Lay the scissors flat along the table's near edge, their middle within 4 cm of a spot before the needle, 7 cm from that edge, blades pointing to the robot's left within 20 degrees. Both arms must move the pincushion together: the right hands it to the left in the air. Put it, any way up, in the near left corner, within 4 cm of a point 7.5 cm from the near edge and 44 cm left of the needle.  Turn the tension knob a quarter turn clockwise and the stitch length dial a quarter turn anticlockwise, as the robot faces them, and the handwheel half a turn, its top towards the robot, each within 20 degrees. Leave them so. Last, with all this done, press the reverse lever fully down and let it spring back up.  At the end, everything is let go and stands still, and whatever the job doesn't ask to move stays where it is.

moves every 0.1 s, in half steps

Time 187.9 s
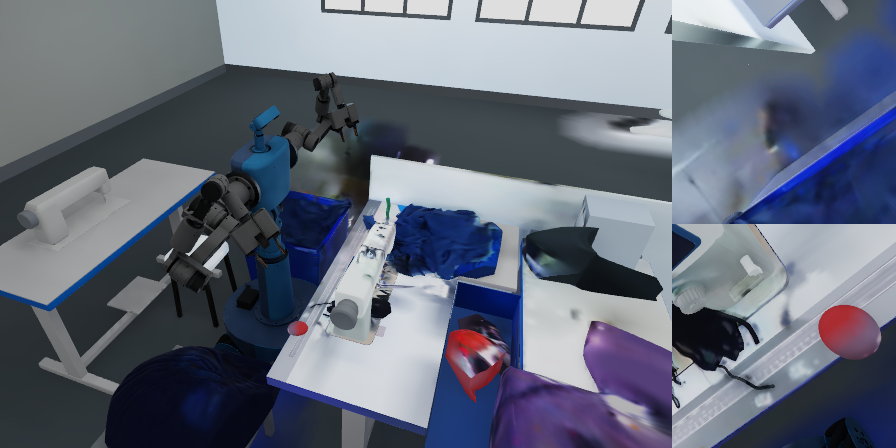C534 R450726528553582480425535444068 L517722762528595486415518450068

R500498500
R502492495503502497500
R504488488506506494500
R505482483510508492500
R505476479514510491500
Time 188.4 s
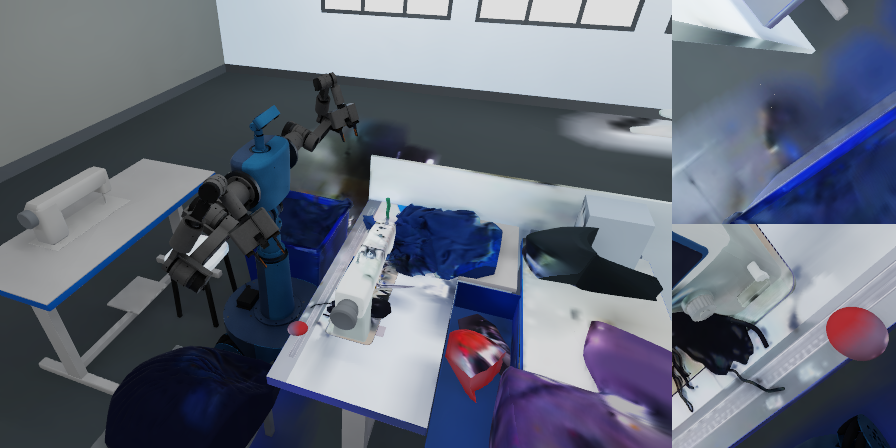C534 R450724525554582482424539448068 L517722762528595486415518450068

R504470475517514488500
R504466469518516485500
R504464464522516484500
R502460459526518482500
R498458454527522482500
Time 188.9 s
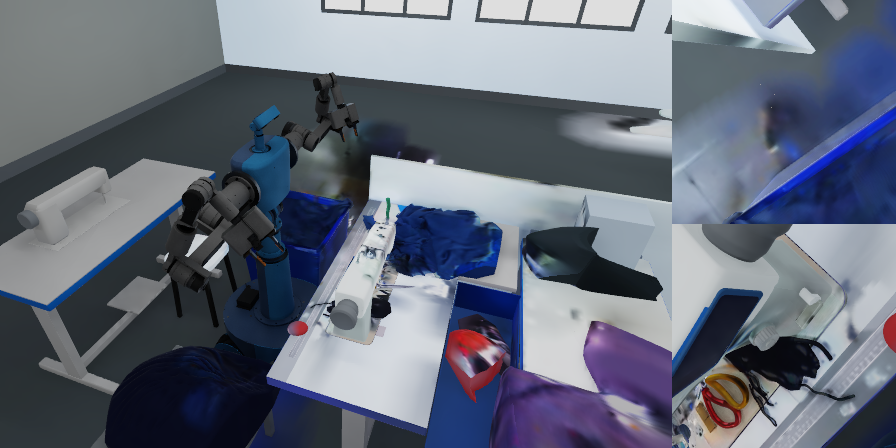C534 R451715516563577489424558471068 L517722762528595486415518450068

R496456448529522479500
R492456443532522478500
R488458436536526476500
R484458431538526476500
R478460427542524474500
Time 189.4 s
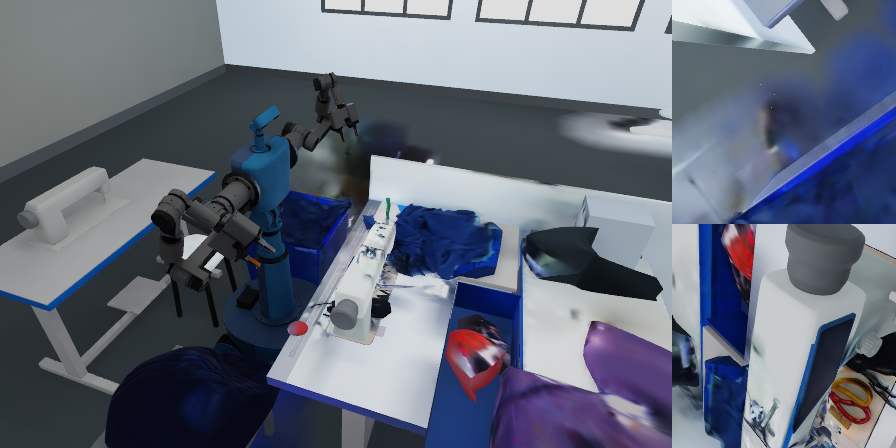C534 R448703500576565497436576511068 L517722762528595486415518450068

R474466422544526474500
R471472419546526473500
R467476418549526472500
R461484414551526471500
R456494414553524470500
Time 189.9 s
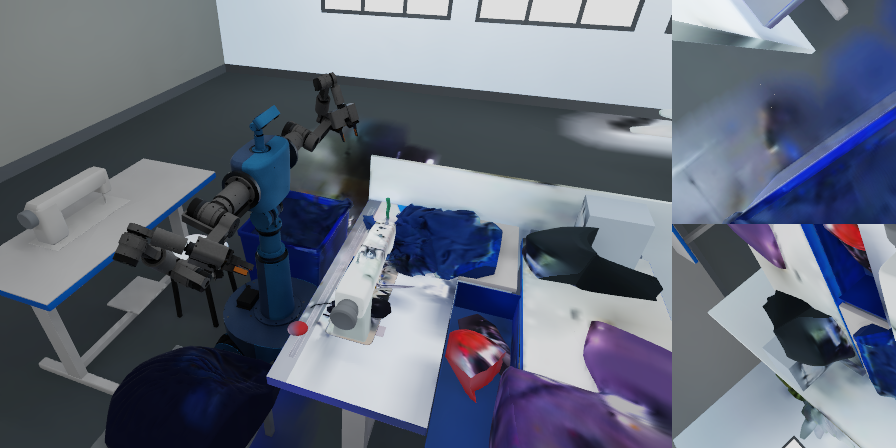C534 R439697478590543502464572559068 L517722762528595486415518450068

R454504414556524472500
R453514415558522471500
R451524418559520470500
R453536421561520470500
R457546426561518470500
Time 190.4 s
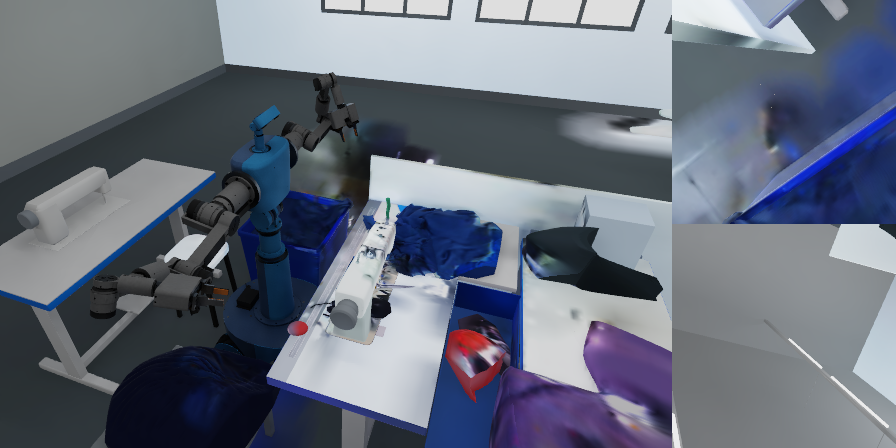C534 R426703456599516500495532595068 L517722762528595486415518450068

R459558432563516469500
R463570437565514468500
R470578447565512468500
R476584457568510469500
R483590466566508470500
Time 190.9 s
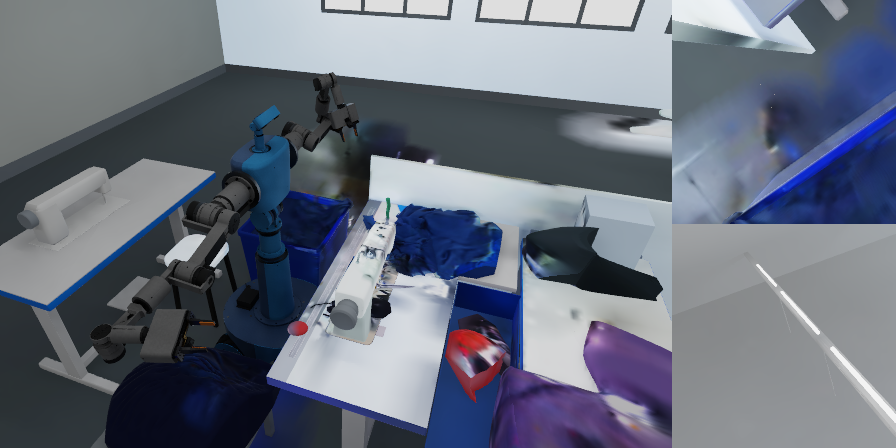C534 R417724441599491490507469595068 L517722762528595486415518450068

R493596475565506468500
R503600486567502468500
R512602498568500469500
R520600510565498468500
R531598521565498468500
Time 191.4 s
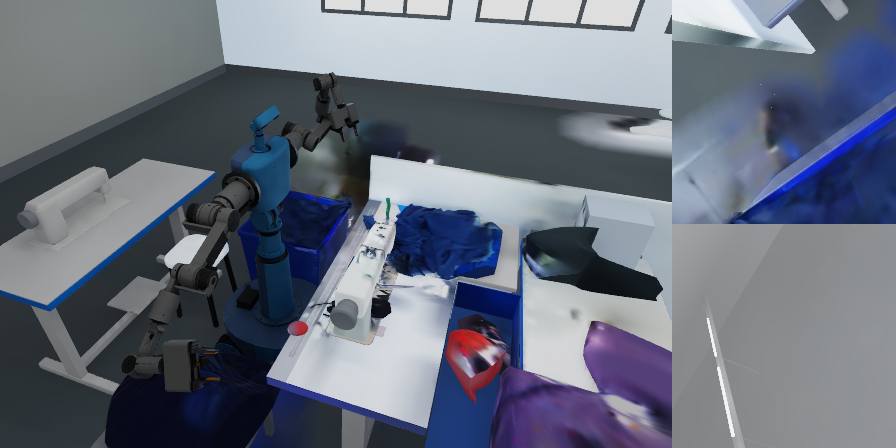C534 R420751441593472476490418557068 L517722762528595486415518450068

R540590528566496470500
R546582539564492471500
R554578549561490470500
R559572558559490470500
R563562563558488471500
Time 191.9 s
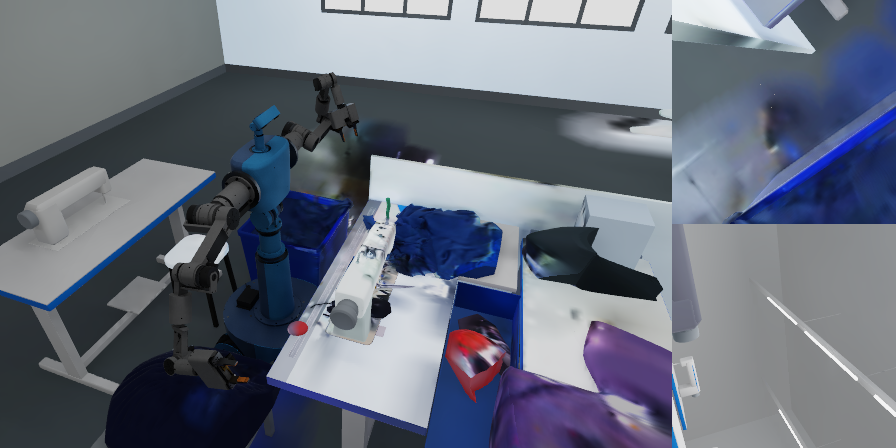C534 R433771453586464464462408502068 L517722762528595486415518450068

R565552570556488472500
R567540574554486472500
R567530576552484473500
R568522578550486474500
R564514579549486476500
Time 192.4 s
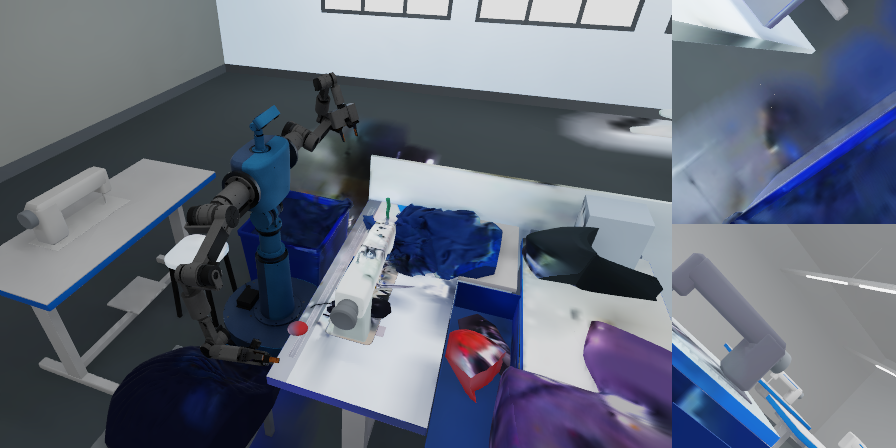C534 R450781473582462457444432453068 L517722762528595486415518450068

R562504578545484478500
R557496577541484477500
R554492574537484478500
R549488572536484481500
R543484567534486482500
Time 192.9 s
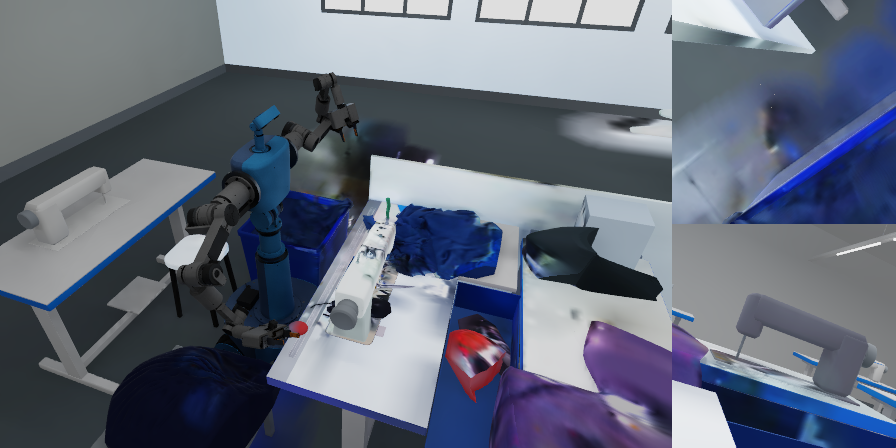C534 R464779492581462454442466426068 L517722762528595486415518450068

R539482562530486483500
R535480557527488486500
R530480549523490487500
R526480542519490489500
R522482537516490490500
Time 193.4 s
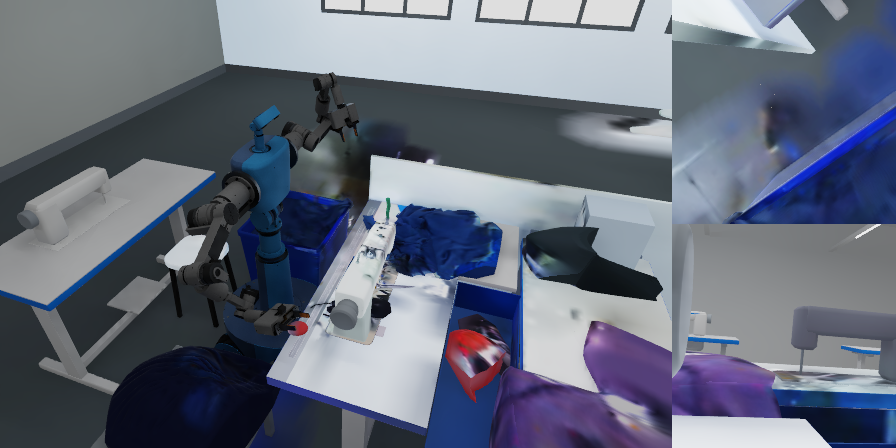C534 R472774505580462454447491415068 L517722762528595486415518450068

R517486530513492493500
R512490521509496497500
R507494513505498496500
R505498507
R504500505
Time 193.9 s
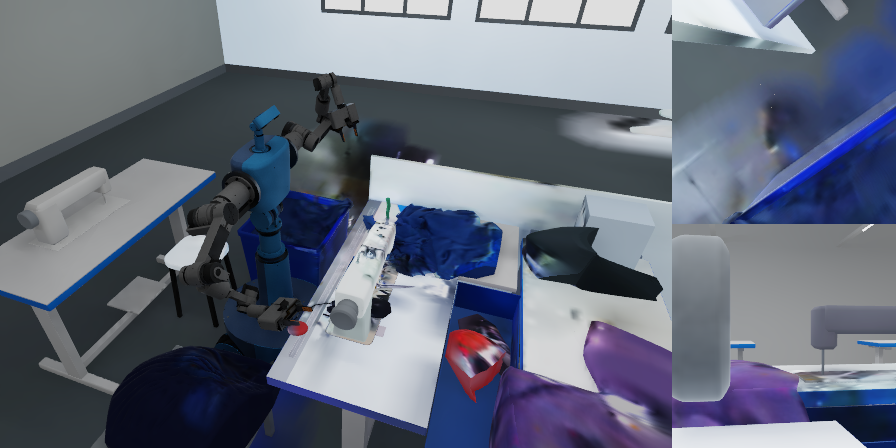C534 R474773509581462454450498414068 L517722762528595486415518450068

R503500503
R503498503
R503498503
R503500503
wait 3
R509496495492494507460 L500504489
R517492489484490514460 L503508480499498503500
R521492486482490515460 L505510477
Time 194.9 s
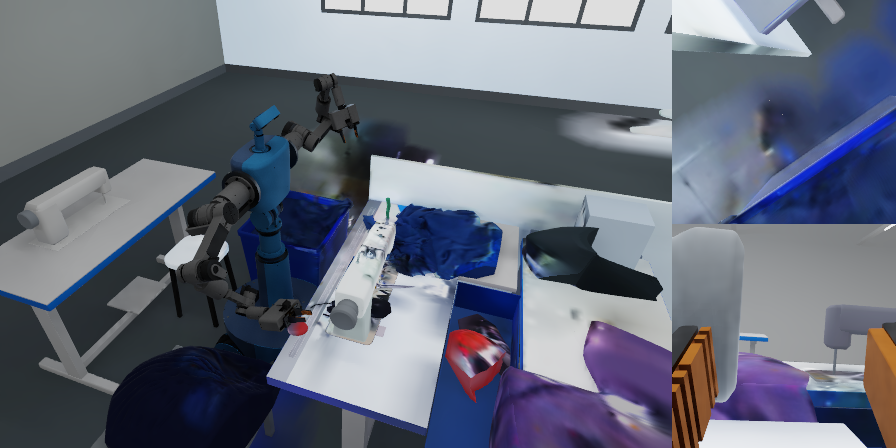C534 R476772508585465461455489411019 L517723760528595485416516449068

R521492486482490515468 L503510478499498503500
R521492486480490516494 L503510478499496504500
R521492486480490516500 L503510478
R521492486479490514500 L502510476499498503500
R521492486479492514500 L502510476
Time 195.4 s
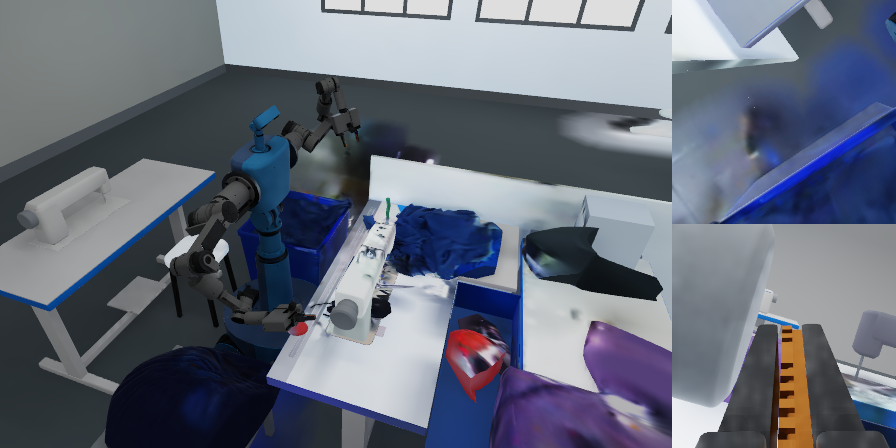C534 R482770505593472475467467412000 L518726753525595485417514446068

R521492486480492516500 L503510478499498503500
R522492486482490515500 L503512478
R521492486482490515500 L503512478499498503500
R521492486480490516500 L502510476499496503500
R521492486481490513500 L504508475499496503495
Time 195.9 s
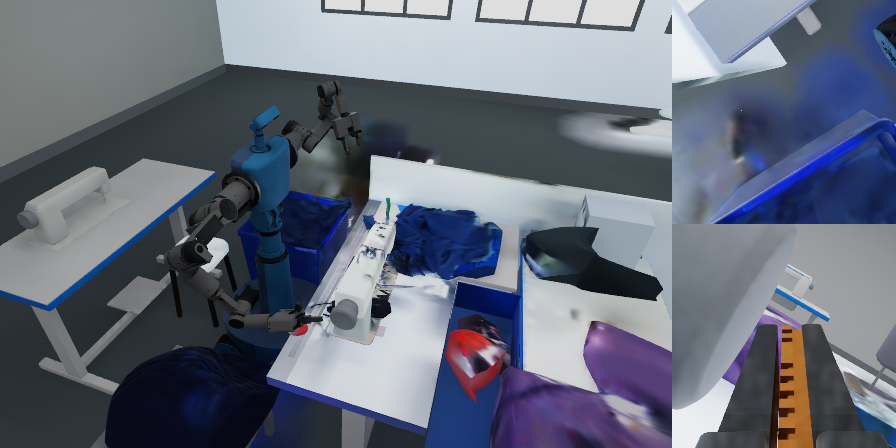C534 R488768501598482489481447417000 L519729747524596484418511444067

R521492488483492512500 L505510477499498503495
R522492490487494511500 L503510478
R522492490488494508500 L503510478500496500500
R524494491490494508500 L503510478499496503500
R524494491491496505500 L502510476
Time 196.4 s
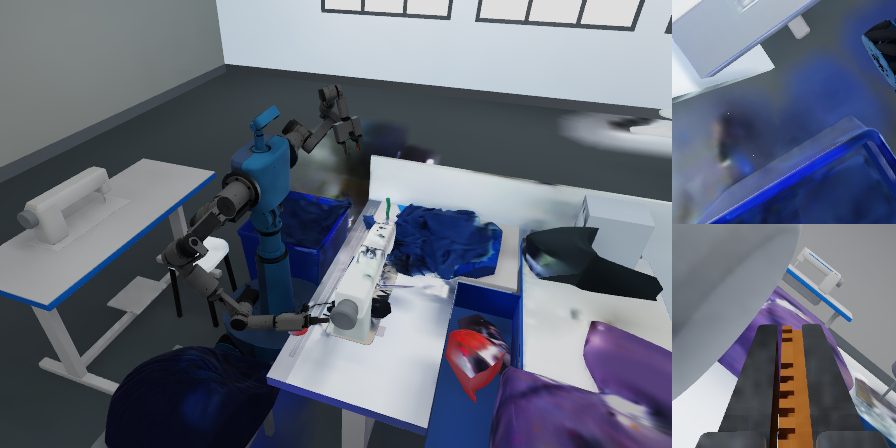C534 R494766498599491496491437423000 L519731740522596484419508442065

R523492494494498502500 L502510476498496501500
R525494498 L503510478
R525494498 L503510478499498503500
R525494498 L503510478
R516496496 L502506487500498500500
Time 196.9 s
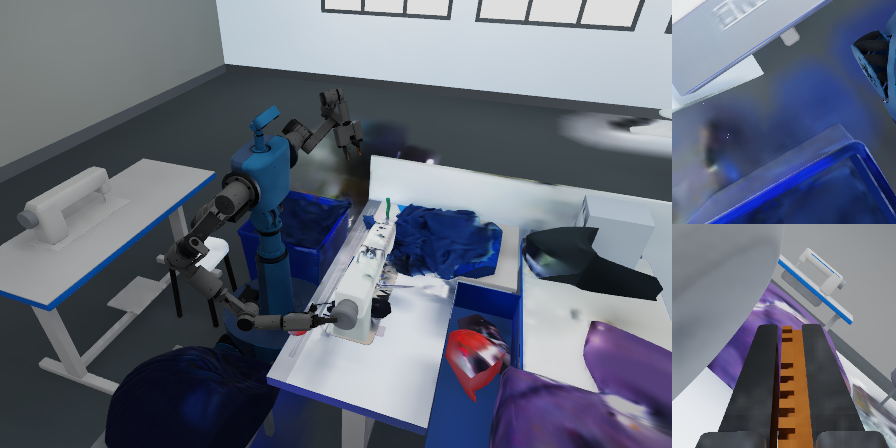C534 R500764497600491497492435424000 L520734735521596483420507440065

R514498497 L500504489500496500500
R516496498 L501506485
R516496498 L503506486498498501500
R509498501 L502506487
R504500505 L502506487
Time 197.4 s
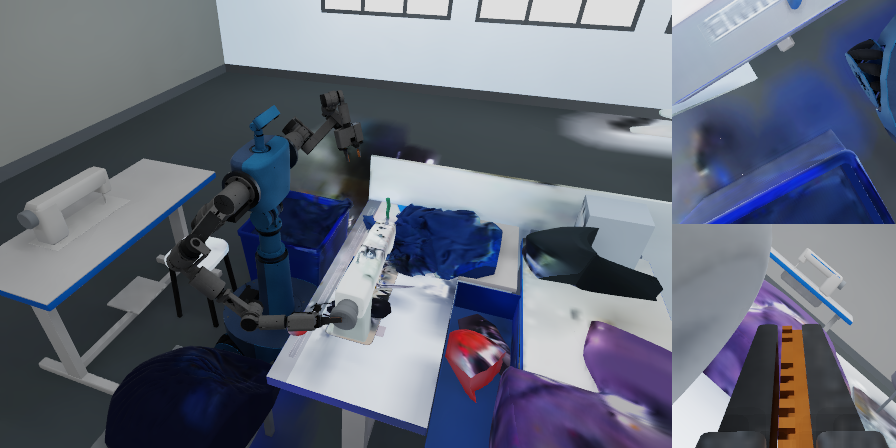C534 R503764497600491497492435424000 L520735731521596483422506438065

R502502506 L502506489499498503500
R502500506 L500504489
R501500504 L500504489500498500495
R501500502 L501504491500498500495
R501500504 L502504493
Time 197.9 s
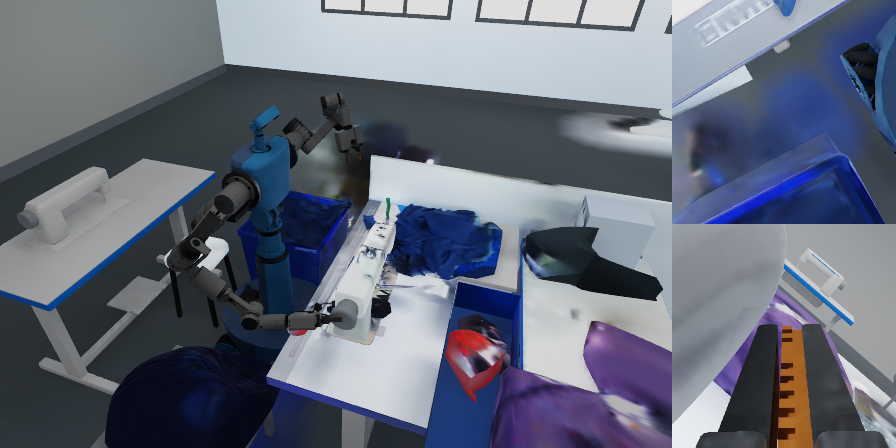C534 R504764498600491497492435424000 L521737728520596483423505437061

L500504494
R501500502 L500502494
R501500504 L502502493498498501500
L501502496
L501502496
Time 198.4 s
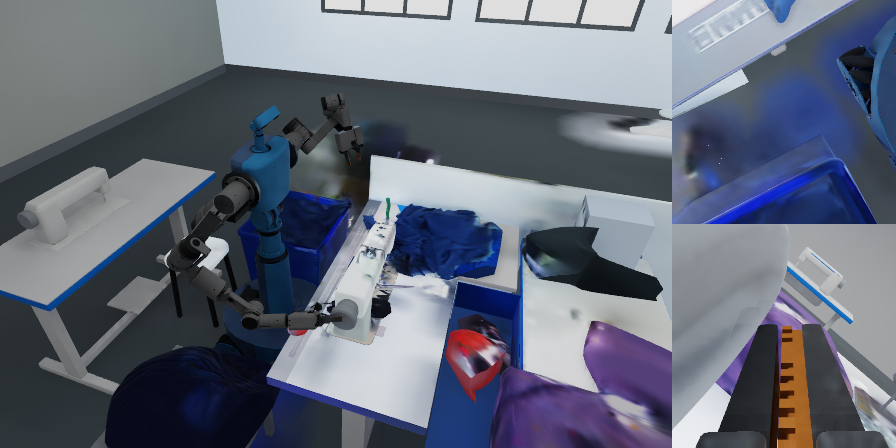C534 R504764498600491496492436424000 L521737727520596482423504436060

R501500502 L501502496
R501500504 L501502496
L501502496
L501502496
R501500504 L501502496
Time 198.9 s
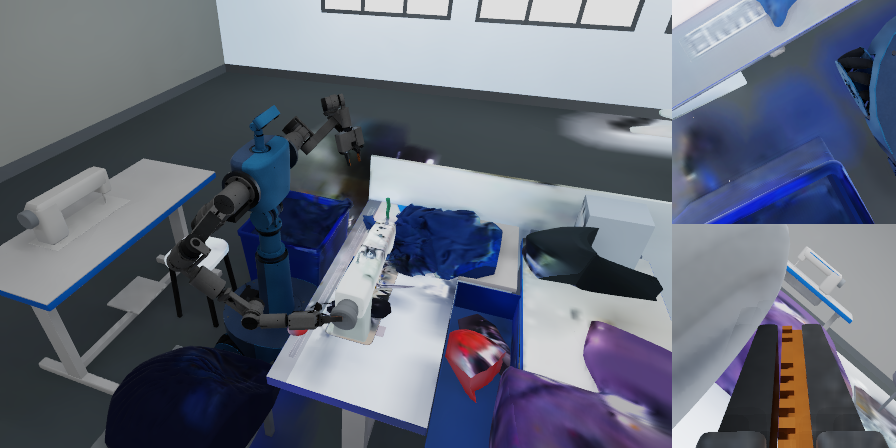C534 R504764498600491496491436424000 L521738726520596482423504436060

R501502504
L501502496500498500500
R501500504 L501502496
R501500504 L501502496
R501500504 L501502496
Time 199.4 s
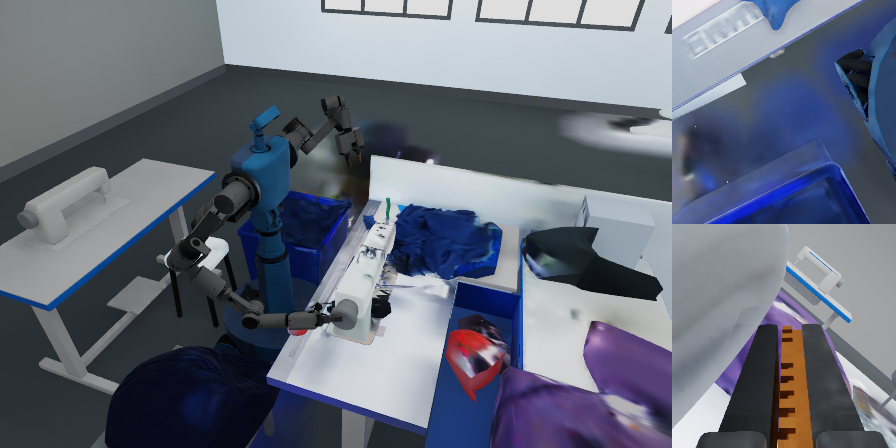C534 R504764498600491496491436424000 L521738724520596482424504435060

hold
hold
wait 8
R494502508 L500504489498496501500
R488502515 L501508478496494501500
R484504514 L501510474
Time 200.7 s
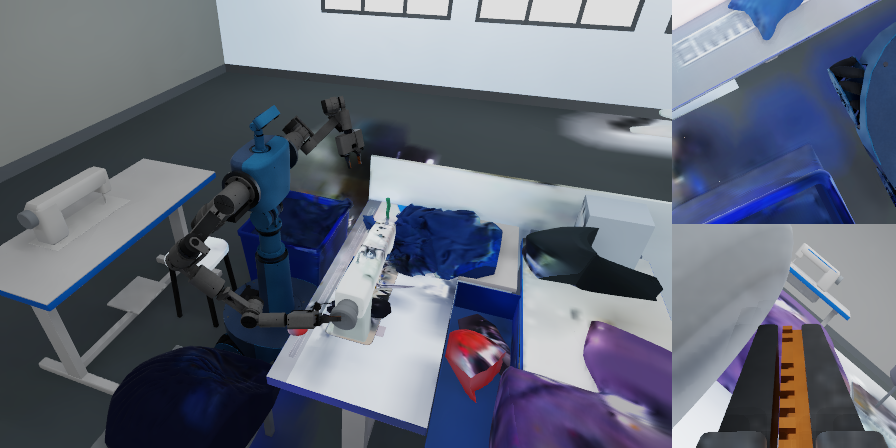C534 R502764498600492495491436424000 L521740721520596481426502433060

R485506512 L503510473498498501500
R487508511 L502512476497496499500
R487510511 L502512476497496499500
R489514510 L502510476498496501500
R489514510 L502510476498496501500
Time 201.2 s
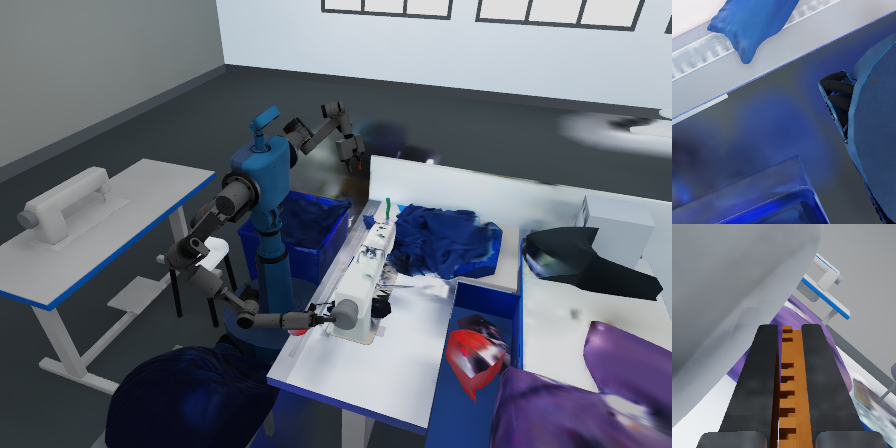C534 R499767500600491495491436424000 L522743714521596480428501430060

R491516510 L502510476496496501495
R493518509 L502510476496496499495
R494520508 L503512473497496499500
R498520507 L501512474498496501500
R503522508 L502510476497496499500
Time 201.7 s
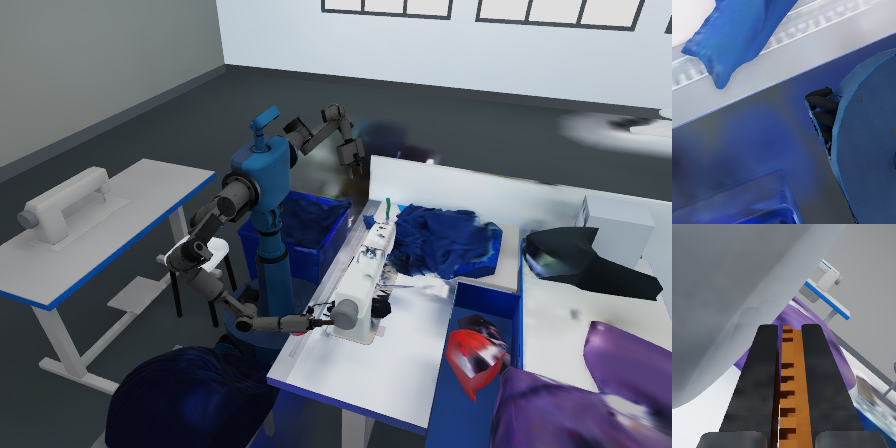C534 R497771500599490495490436424000 L523745708522595478432499427056

R505522507 L502510476497496499500
R506524504 L502510476497496499500
R510522505 L502510476497496499500
R516520503 L501512474496496499500
R517518500 L501512474496494499500
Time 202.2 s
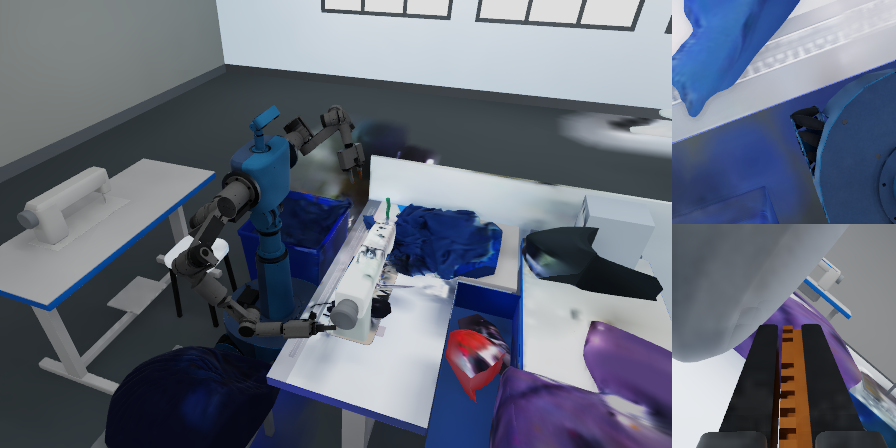C534 R499776499599490495490436424000 L523748701524594476435496424056

R520514501 L502510476
R522510501 L502510476497496499500
R523506498 L501510474495494498500
R525504498 L501510474497496497500
R512502492 L502510476497496497495
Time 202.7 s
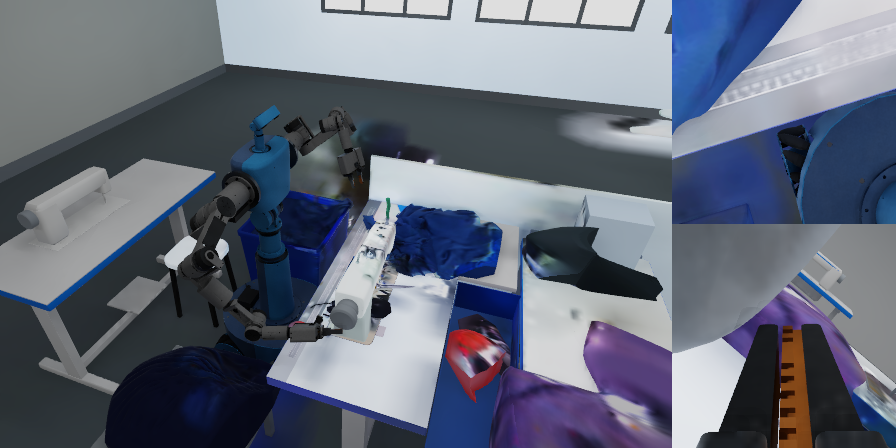C534 R504778498599490496490436424000 L524751694527593474440495421055

R496502484 L502512476496496499495
R496502489 L502506487
R490502497500500500514 L501506485497498499500
R482504498502502499506 L502510476497494497500
R479506501504502499500 L501510474497494497500
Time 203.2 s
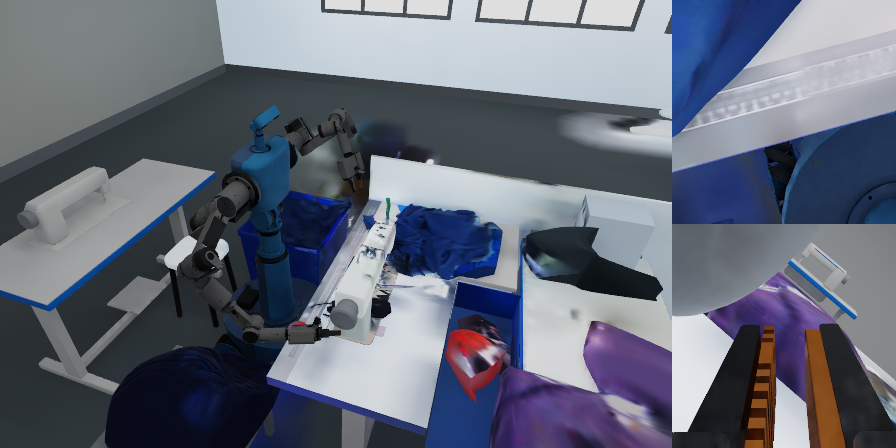C534 R502779497600491497491436424005 L524753688529592472443493418052

R480506505504502501500 L500510477495496498500
R480506505507504502506 L500512477495496498500
R481506507508504499506 L501510474495494498500
R483504511508504499500 L501510474495494498500
R483504512509504501500 L501510474494496496500
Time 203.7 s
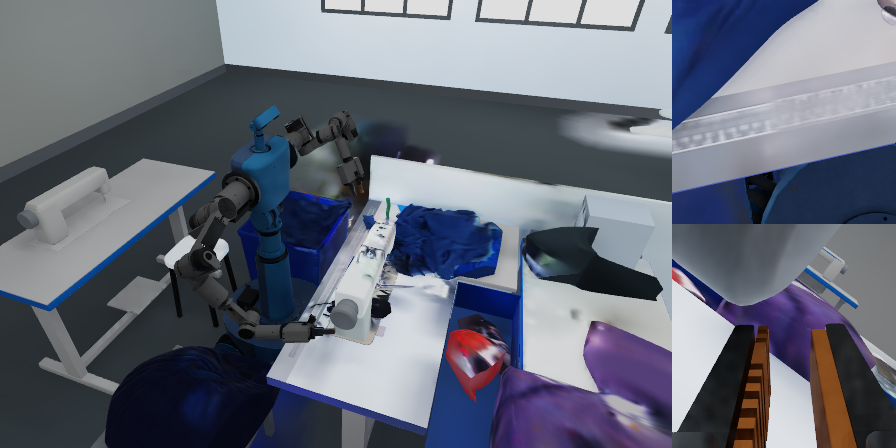C534 R498781500599491493489442419008 L525756682533589469447490416052

R484504514511504502506 L501510474494496496500
R486504514511504502506 L499512475495496498500
R488504515511504500500 L500512477494494496495
R489504517511504500500 L502510476494494496495
R489502517513504502506 L501510474494496496500
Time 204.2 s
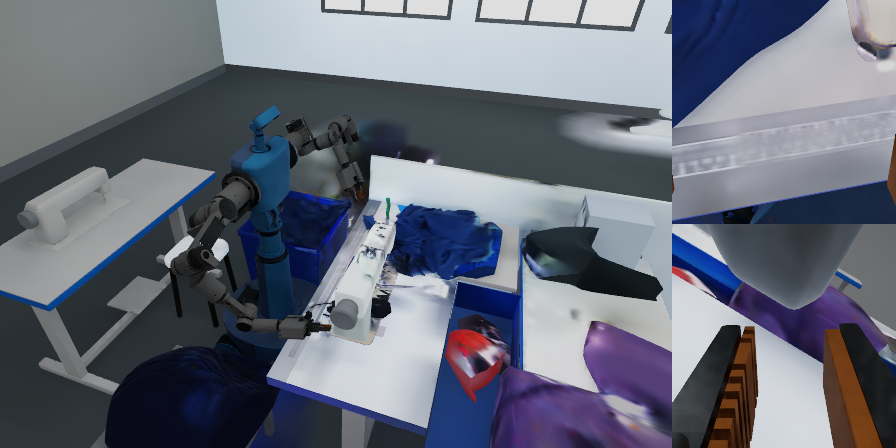C534 R494781505599493489487451414016 L526759675538586466452487413048

R489502517513504502506 L499510475494494496500
R490504519513504500500 L499510475494494496500
R492504518513506500500 L499512475494496496500
R492504518513506502506 L501512474494496496500
R492504518513504502506 L501510474494494494500
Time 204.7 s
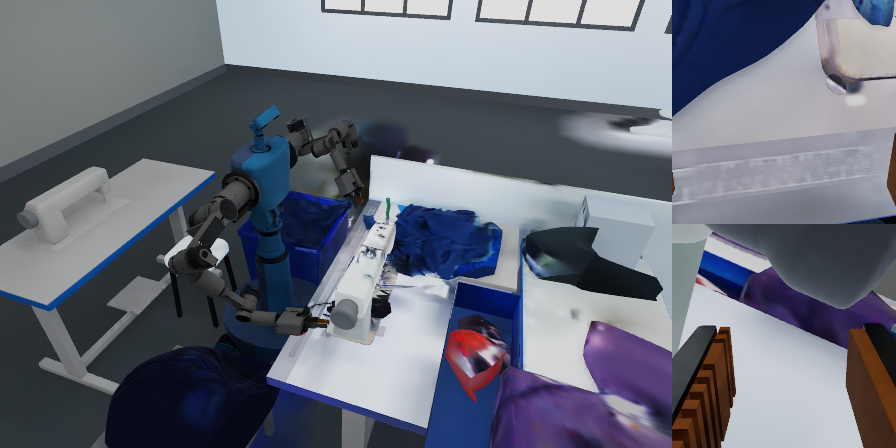C534 R492782510599495484484462409025 L526762668544582463456484412048

R493502517513504500500 L499510475492494494500
R494502519515504499500 L499510475492494494500
R494504519515504499506 L499510475492494494500
R494504519515504499506 L499510475492496494500
R495504521515504501500 L499510475492494494500
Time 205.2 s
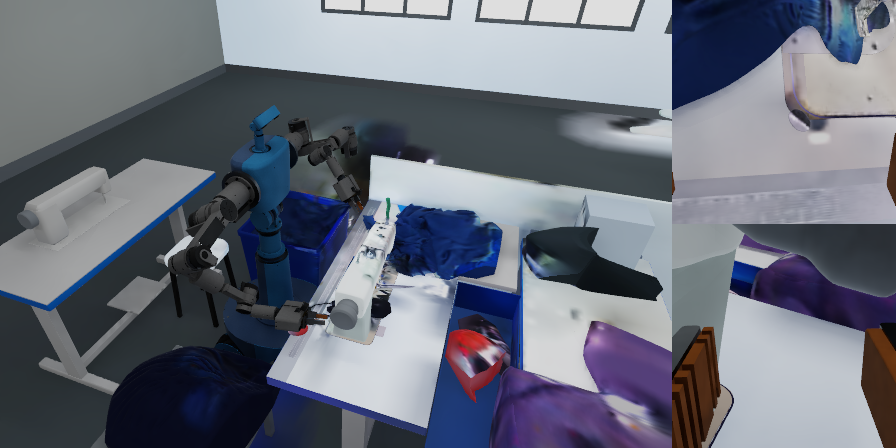C534 R490783516598497480480474405031 L526764661550576459460478411048

R497504520515504501500 L499512475492494494500
R497502520515504499506 L499512475492494494495
R497502520515504499506 L499510475491494493495
R497504520515504499500 L499510473491494493500
R499504520515504499500 L499510475491494493500
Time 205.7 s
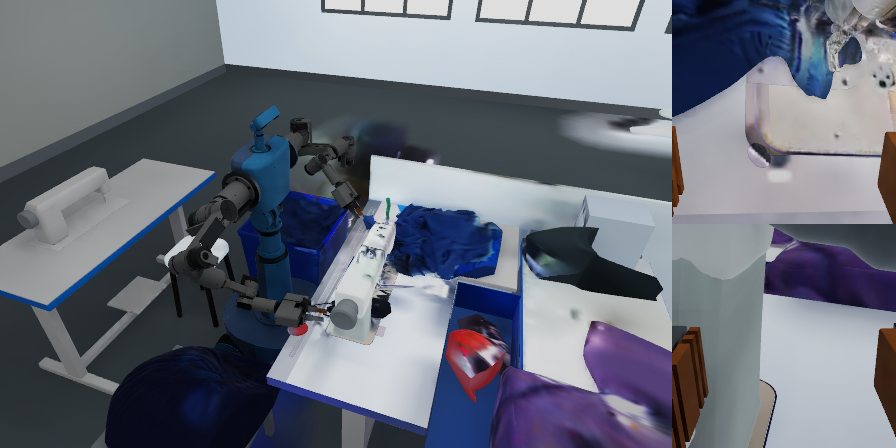C534 R489783521597499476477488404037 L526767654557569456464473411043

R499504520516504498506 L498510475489494493500
R499502522516504498506 L497510473489494493500
R499504522516504498500 L499510475489494493500
R500504519516504496500 L497512473488494491500
R501504521516504496506 L498512475488492491500
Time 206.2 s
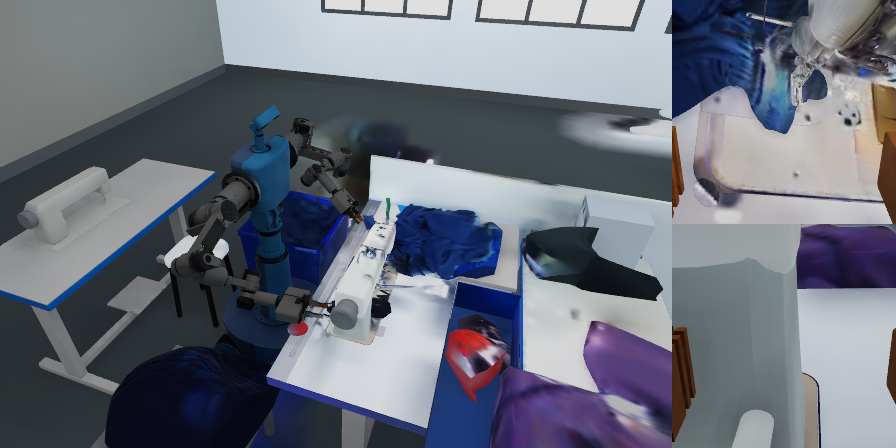C534 R490784527596500473473502404045 L526770647565560453468466412043

R502504523516502498506 L497510473487492492500
R501504521518502498500 L497510473487494492500
R501504521518504496500 L498510475487494492500
R503504520518504496505 L498510475486492490500
R503504520518504496505 L498510475486492490500
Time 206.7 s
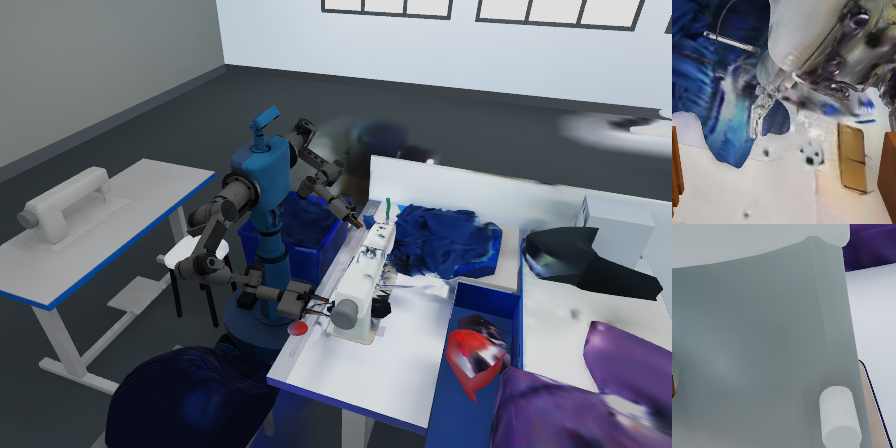C534 R490785532595501470471519406052 L526772640574547451471457414043

R504504522518502496500 L495510474486494490500
R504506522518502496500 L495510474484494491500
R505506520518504496500 L498510475484492491500
R507506519517502494500 L498510477483492489500
R504502511509500497500 L497506486491496493500
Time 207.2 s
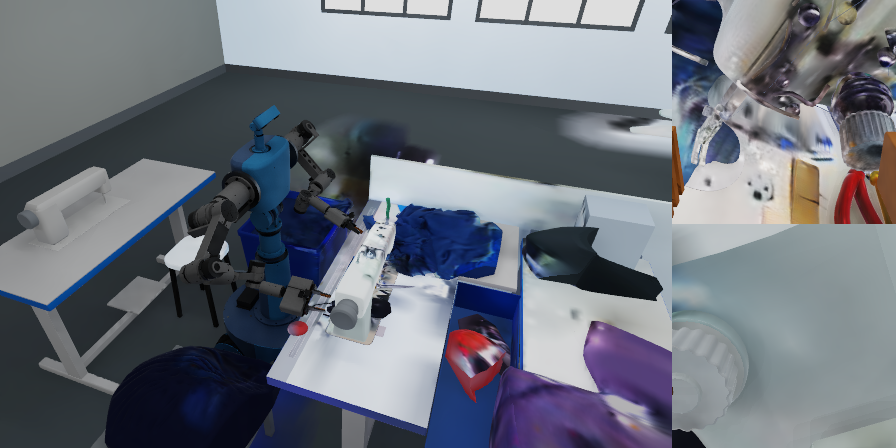C534 R492786538595502469470535411053 L525775634580533451473447420043

R501504510510502499500 L498506488492498494500
R505504513513502495500 L498506482487496492500
R505504513511502496500 L496506484489496493500
R504504511509502497500 L497504486491496493500
R504504511511500496500 L497504486489496493500
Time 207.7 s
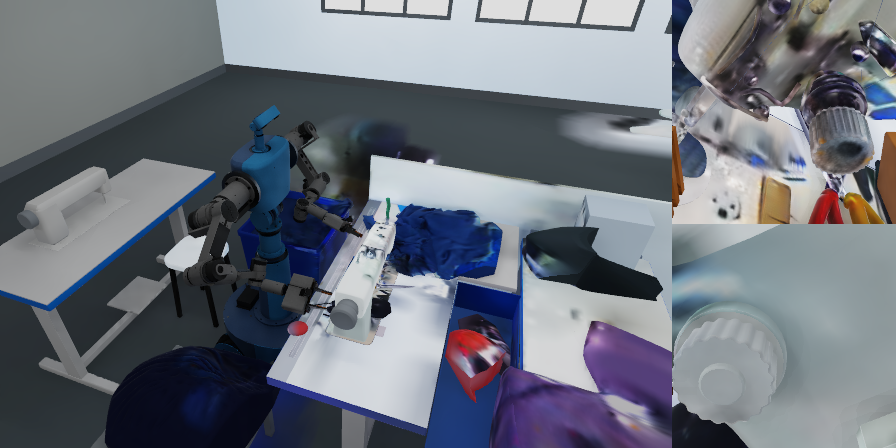C534 R493786541595501468471545416053 L525776630584523451472441425043

R504504511511500496500 L498506488489496493500
R503502509508502497500 L498504488492496494500
R505502507508502497500 L499504490494498494500
R505504507508500497500 L499504490494498494500
R502504506506500498500 L497502492492498496500
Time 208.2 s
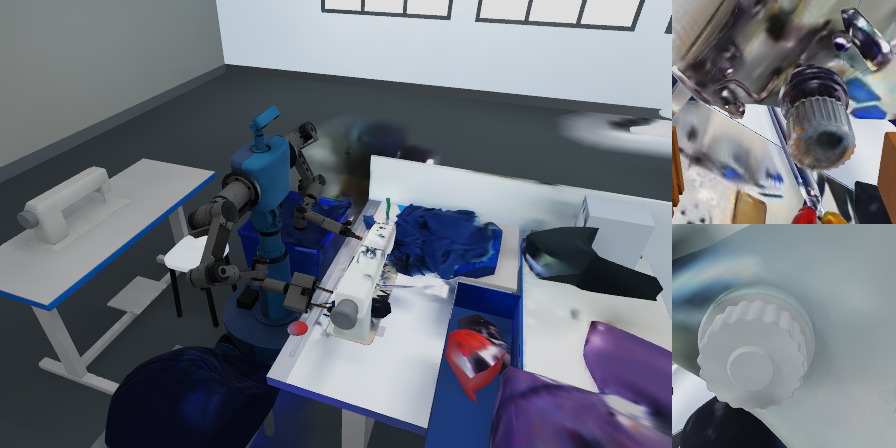C534 R494787543594500467472553420053 L525777627587514452471436429043

R502502506506500498500 L497502492492498496500
R502502506506500498500 L499504492494498496500
R502502506506500498500 L499502492496498495500
R503502503 L501502496
R503502501504502499500 L499500496496498499500
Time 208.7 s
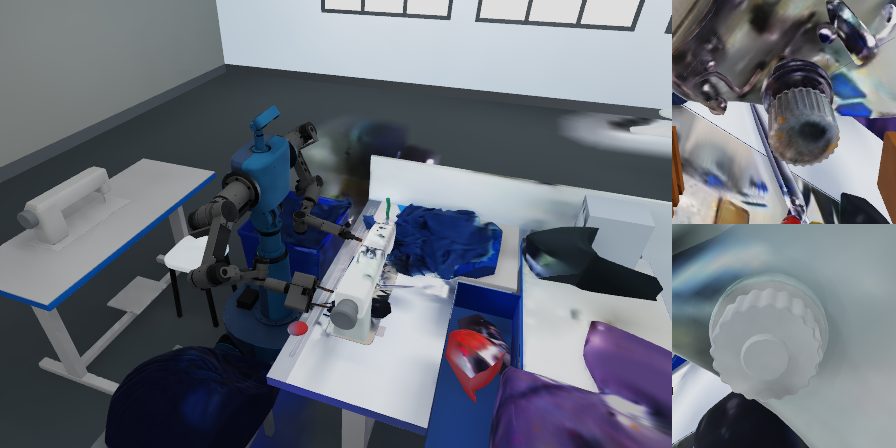C534 R494787544594500467473557422053 L524778626588509453470434431043

R501502504 L499502496495498498500
R501502504504500499500 L499502496497500497500
R501504502 L499500496495500498500
R501502504504500501500 L499500496
R501502504 L499502496497498497500
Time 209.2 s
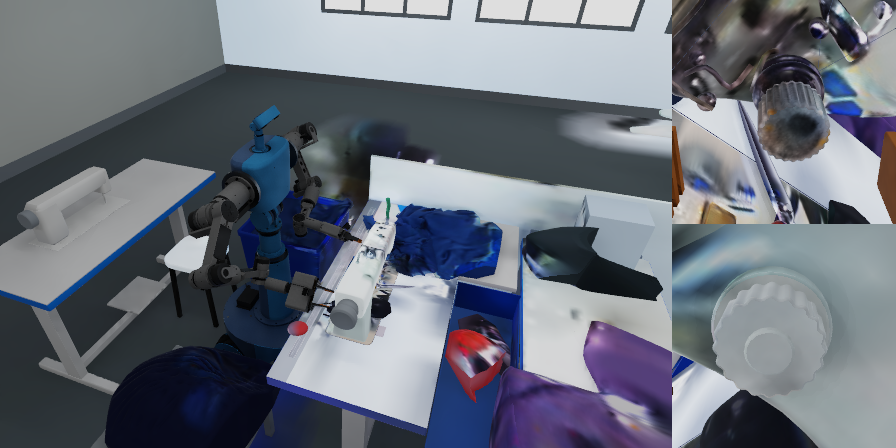C534 R495787545594500467473559424053 L524778625588505453469431434043

R501502502504500499500 L501502496
R503502501 L498500494497498497500
R503502503502500499500 L499502496495498498500
R501502504504500499500 L499502496495500498500
R501502504 L501500496
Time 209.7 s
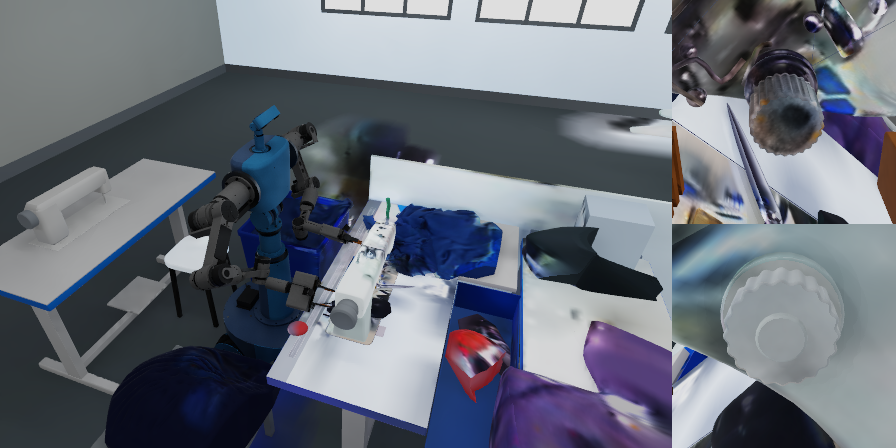C534 R495788546594500467474562426053 L524779624589501454468430436043

R501502502504500499500 L501500496497498497500
hold
hold
hold
hold
R510502499 L509500495
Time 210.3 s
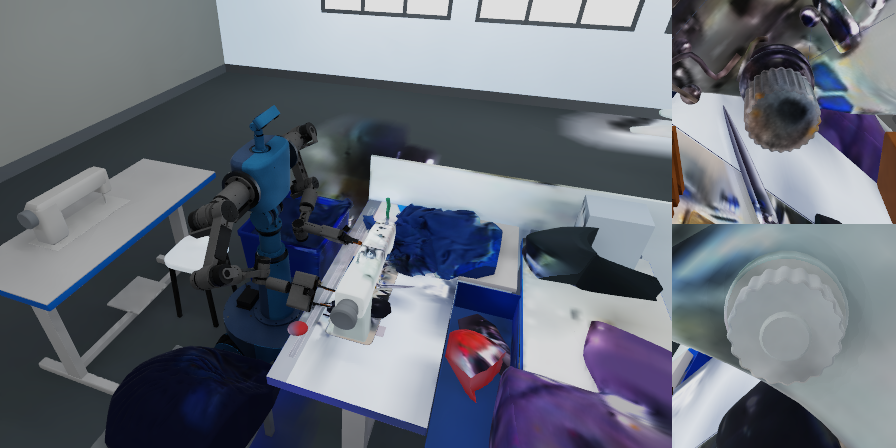C534 R496788546594500467474563427053 L524779623589499455468429437043

R520502495 L517502489502500499500
R523500494 L521500488
R523500494498502501500 L522500490
R523500494 L522500490
R523500494 L521500488
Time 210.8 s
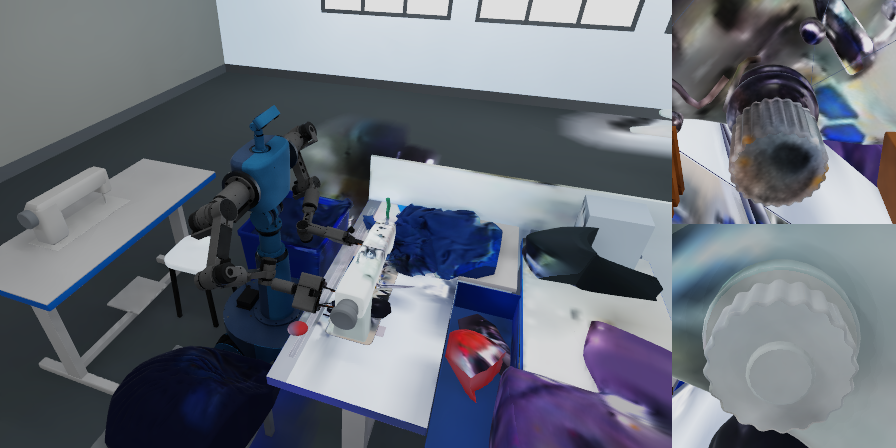C534 R502788544594500466474563427053 L530779620589499455467430437043

R513500495500500500471 L513500493500502500469
R502500499500500500471 L504498499500502500469
R501498502500498500490 L501498502500500500490
R500500500500500500492 L500500500500500500491
R500502500500500500492 L502500499500500500491
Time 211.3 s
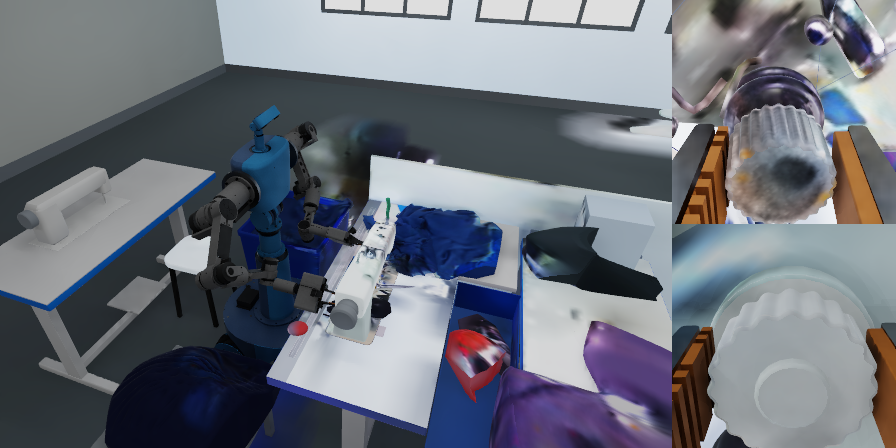C534 R503788544594500466474563427031 L530779619589501454468429437022

R500500500502500499492
R499500498459500515490 L500500500539500480490
R499500498415500530490 L500500500578500462490
R500500500410500532490 L499500498584500457490
R500500500410500532490 L499500498584500457490
R500500500410500532490 L497498499584500457490
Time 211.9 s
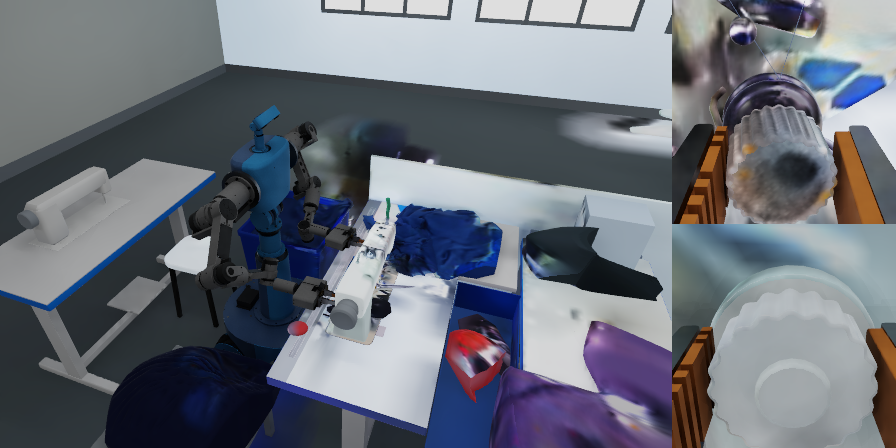C534 R503788544594500466467485407031 L530779619589501455455504411022

R500500500410500532490 L500500500584500457490
R500500500410500532490 L500500500584500457490
R500500500410500532490 L500500500584500457490
R499500498451500518522 L499500498547500477519
R499500498494500502522 L499500498508500497519
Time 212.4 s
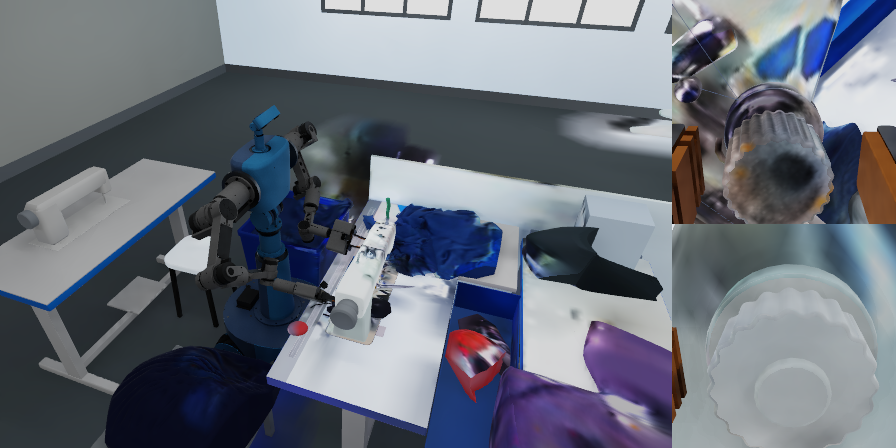C534 R503788544594500466478424439050 L530779619589501455467569435037

R500500500500500500506 L500500500500500500505
hold
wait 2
R489500504 L491500505
R477500508 L480500509
R474502509 L479500512
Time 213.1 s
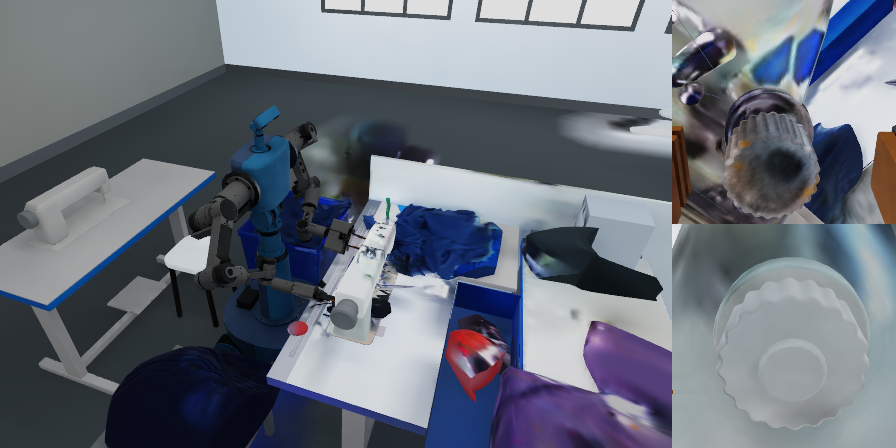C534 R500788545594500466478424439053 L527779619589501455466568435040

R474502509 L479500512
R479502501498510511515 L483498506495500517500
R485506495495522521515 L488496502490500531500
R488506491497524522500 L490494501489500536500
R487506494498524524500 L490494501491502535500
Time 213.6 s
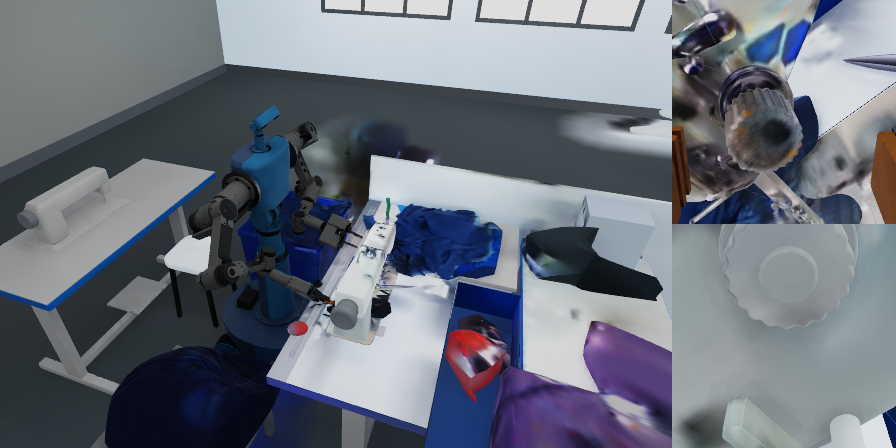C534 R494790544587513452482418445068 L523778620587517454452555432040

R485506493499524526500 L489492500491502535500
R485506493502522525500 L490492501491500535500
R484506491503520527500 L487490500491500535505
R482506492506518528500 L487488500491500535506
R482504492508518527500 L487488500491500535500
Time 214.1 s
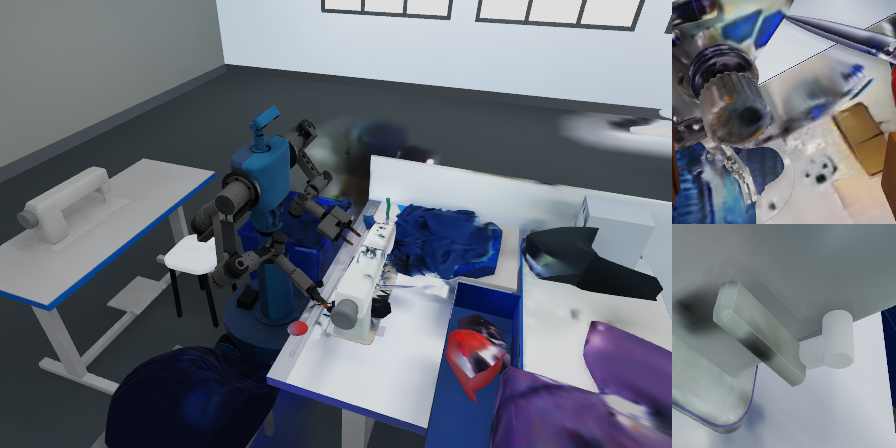C534 R489792541569535437492416446068 L520775621576542451437530428045

R481504490509516526500 L487488500493500534500
R481504488514512527500 L485484499493500534500
R478504487514510527500 L485484499491500533500
R480504486515510524500 L485484499491500535500
R481504488518508521500 L485482501493500534500
